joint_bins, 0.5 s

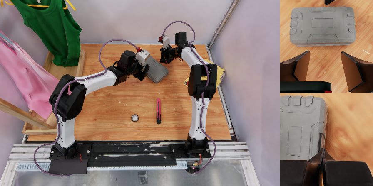R joints 3 133 109 -31 -34 -32, 549 -188 65, 44 59 -67, 75 -66 -9, 0. L joints -39 118 83 6 7 5, 437 -64 111, 60 -62 -50, -72 -69 -2, 66. Camera -101 -30 844, 47 -2 -88, -1 -100 2

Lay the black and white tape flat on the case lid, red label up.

128 128 128 128 129 128 0 112 112 128 69 119 131 191
